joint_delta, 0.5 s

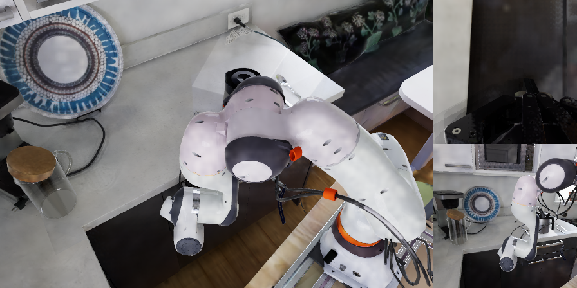R joints 41 48 -6 -121 -97 125 64, 519 138 -110, 67 -57 -48, -52 10 -84, 0. Camera -39 558 936, 46 -46 -76, -71 -71 0

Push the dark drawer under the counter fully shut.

R535443526432539467507543
